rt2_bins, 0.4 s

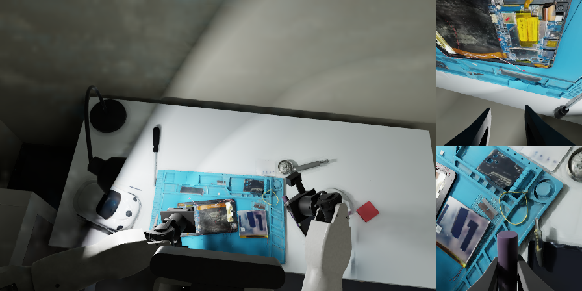R 460 -209 104, 26 41 -87, 62 -76 -18, 17. L 407 112 101, 62 -18 -77, -2 97 -24, 32. Camera 70 -1 1326, 42 3 -91, 10 -99 2

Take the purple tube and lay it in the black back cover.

0 108 91 116 86 125 118 226 112 153 122 148 161 119 176
